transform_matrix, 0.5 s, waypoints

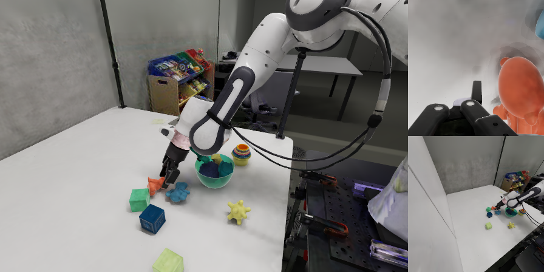R 679 -7 37, 35 29 -89, -63 78 1, 62. Camera 318 479 571, 33 -80 -50, -93 -38 0
matrix: -0.696 -0.627 0.349 0.679 -0.557 0.779 0.288 -0.007 -0.452 0.006 -0.892 0.037; gripper: 0.062

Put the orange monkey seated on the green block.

matrix: -0.694 -0.626 0.357 0.681 -0.555 0.780 0.289 0.000 -0.459 0.002 -0.888 0.022; gripper: 0.063
